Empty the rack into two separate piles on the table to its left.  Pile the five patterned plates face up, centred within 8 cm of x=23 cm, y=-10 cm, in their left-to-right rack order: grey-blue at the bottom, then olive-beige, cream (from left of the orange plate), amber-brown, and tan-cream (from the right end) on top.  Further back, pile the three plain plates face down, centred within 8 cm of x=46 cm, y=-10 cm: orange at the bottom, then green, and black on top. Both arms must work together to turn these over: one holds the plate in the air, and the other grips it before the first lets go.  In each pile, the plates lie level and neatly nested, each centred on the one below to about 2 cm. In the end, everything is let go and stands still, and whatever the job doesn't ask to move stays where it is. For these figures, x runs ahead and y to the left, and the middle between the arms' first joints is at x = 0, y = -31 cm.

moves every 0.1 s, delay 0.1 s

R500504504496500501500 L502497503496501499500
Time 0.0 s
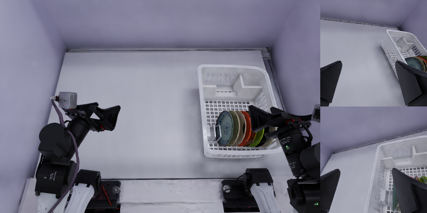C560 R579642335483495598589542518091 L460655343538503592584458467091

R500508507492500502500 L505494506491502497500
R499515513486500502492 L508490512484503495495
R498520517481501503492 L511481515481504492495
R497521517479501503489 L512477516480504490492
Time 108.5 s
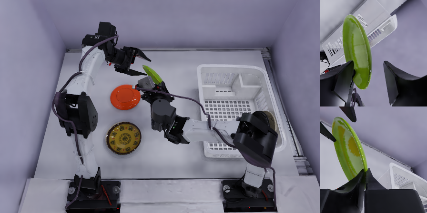C560 R504677381493499600584446505004 L490679400568570521531446578050

R502497499 L505492500504500500500
R502497500 L503491500504500499500
R502497500 L503490500504500499500
R501498500 L503490499503501499500
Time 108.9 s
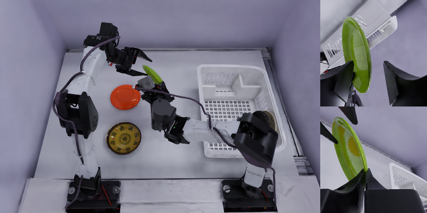C560 R504677381493499600584446506004 L490679401568570521531446578050

L503491499503501499500
L503494499
L502496500
L501497500
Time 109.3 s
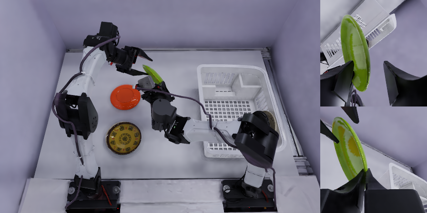C560 R504676381493499600584446506004 L491678400568570522531445577050

L500498501
hold
hold
hold
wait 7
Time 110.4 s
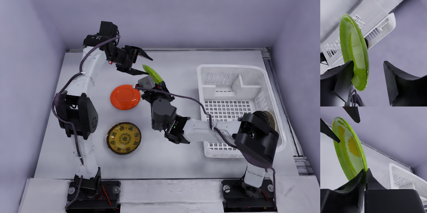C560 R504676381493499600584446506004 L491677401568569523531444577050

hold
hold
hold
L500501500500500500460
L500501500500500500460
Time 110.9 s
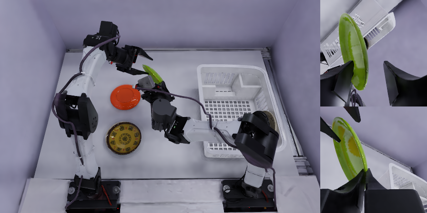C560 R504676381493499600584446506004 L491677401569569523531444577045

L500501500500500500461
L500501500500500500488
R500502499 L500501501500499501494
R500502499 L500501501500499501495
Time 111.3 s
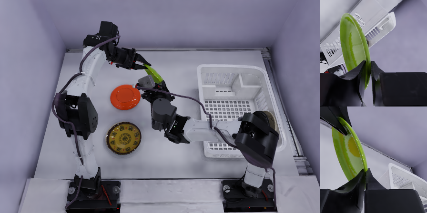C560 R504676381494499600584446505004 L491677400569569523531444577007

R500502499 L500501501500500501495
R500502499
R500502499
R500502499500499500540
R500502499500499500540
R500502499500499500538
R500502499500500500508 L500502500
R501502499 L500503499
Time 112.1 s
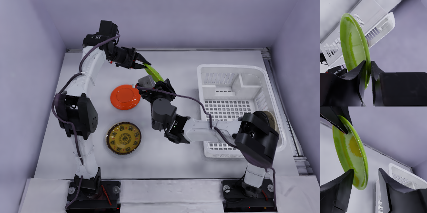C560 R504676381493499600584447505046 L491676401568569524531443576007

R501502499 L500504499
R501503500 L500504499
R501503500 L500504499
R500500494 L500504499
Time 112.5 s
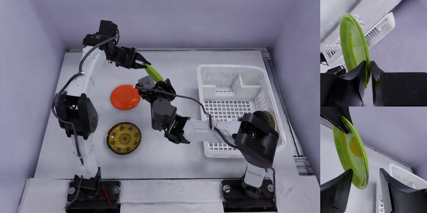C560 R504676381493499600585447505048 L491676401568569524531443576007

R499497487 L500503499
R497491474 L496505500501500499495
R497486464 L492506500504499499495
R500488472 L492506500504499499495
